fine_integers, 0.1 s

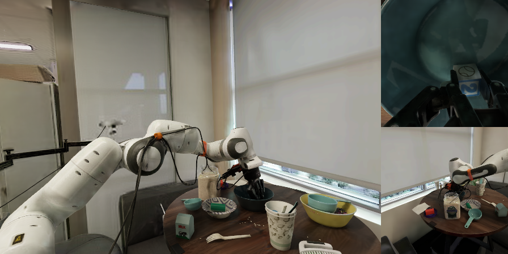R 799 20 25, 15 -22 -96, 92 38 6, 31. Camera 167 -568 416, 45 89 -5, 89 -45 -4
79874,1952,2465,16201,23884,-1495,3075

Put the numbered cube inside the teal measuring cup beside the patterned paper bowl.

79336,2308,4488,16276,23943,-1544,4
